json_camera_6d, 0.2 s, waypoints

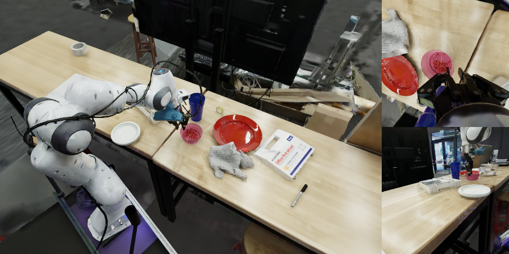R -53 2 1177, 21 68 70, -94 -7 35, 33. Camera 959, 0 -65 -76
{"arm": {"position": [-0.053, 0.002, 1.177], "rotation": [-0.285, 0.727, -0.625, -0.935, -0.067, 0.348], "gripper": 0.033}}

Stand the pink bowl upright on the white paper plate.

{"arm": {"position": [-0.050, 0.013, 1.186], "rotation": [-0.304, 0.725, -0.618, -0.929, -0.080, 0.362], "gripper": 0.033}}
